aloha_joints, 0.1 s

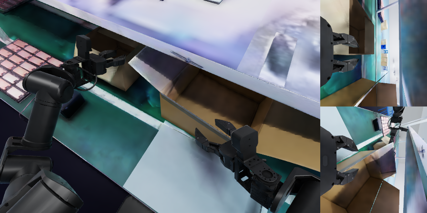R joints -31 -29 29 -137 -63 72 -16, 436 59 219, 52 69 -50, 82 -57 7, 74. L joints 1 46 35 -108 42 53 -14, 555 544 235, 92 2 -38, 2 -100 -1, 49. Camera 131 66 758, 46 28 -84, 52 -85 0
[0.012, 0.803, 0.618, -1.892, 0.730, 0.922, -0.251, 0.45, -0.543, -0.510, 0.507, -2.389, -1.107, 1.254, -0.273, 0.69]

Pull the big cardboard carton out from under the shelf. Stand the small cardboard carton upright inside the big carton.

[-0.117, 0.851, 0.483, -1.780, 0.734, 0.940, -0.227, 0.34, -0.712, -0.623, 0.688, -2.207, -0.933, 1.071, 0.086, 0.61]
